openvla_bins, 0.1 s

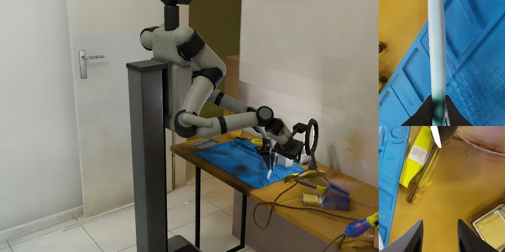R 416 128 1667, 44 62 65, 67 26 -69, 30. L 354 184 1834, 9 99 8, -93 5 36, 10. Base. Camera 837, 0 -94 -34

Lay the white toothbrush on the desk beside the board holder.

128 128 128 128 128 128 85 122 116 127 129 131 128 0 128 128 128
